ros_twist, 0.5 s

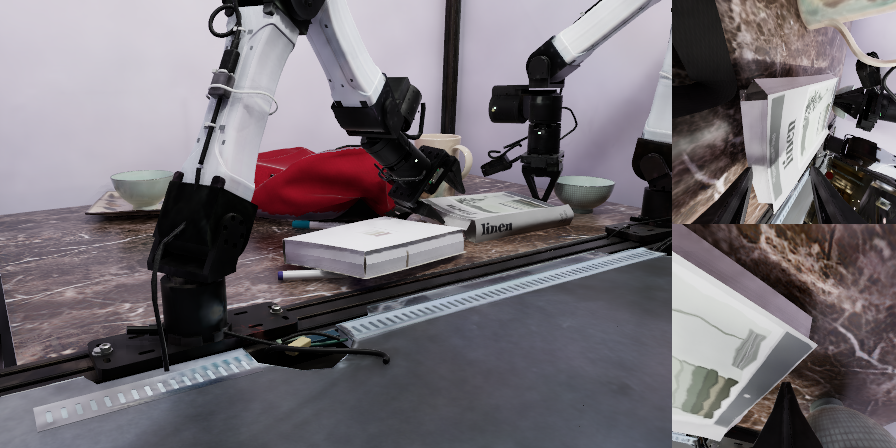R 197 -331 28, -3 0 -100, 54 -84 -1, 0. L 187 -93 52, -1 -76 -64, -4 -64 76, 59. Camera -552 563 269, 83 -49 -25, -51 -86 -1

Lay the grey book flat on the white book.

right_twist: {linear: {x: 0.000, y: -0.002, z: 0.002}, angular: {x: 0.00, y: 0.00, z: 0.00}}
right_gripper: {position: 0.000}
left_twist: {linear: {x: -0.002, y: -0.032, z: 0.042}, angular: {x: -0.26, y: 0.02, z: 0.00}}
left_gripper: {position: 0.060}
